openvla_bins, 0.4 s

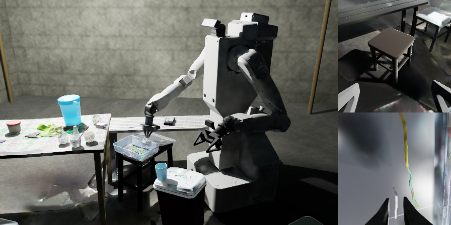R -158 174 2166, -11 98 18, -71 5 -70, 18. L 161 172 1479, -75 55 -38, -59 -28 76, 89. Camera 1347, 0 -94 -34

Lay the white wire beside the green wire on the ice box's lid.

127 135 129 128 128 128 52 128 128 128 128 128 128 252
